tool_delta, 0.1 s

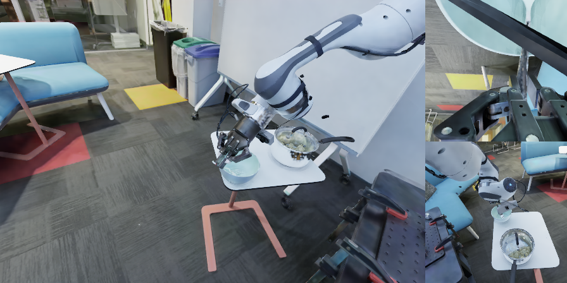R 71 454 493, -53 73 -43, 63 0 -78, 13. Camera 561, 6 60 80, 99 -10 0

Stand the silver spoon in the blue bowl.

R500503500500501499487
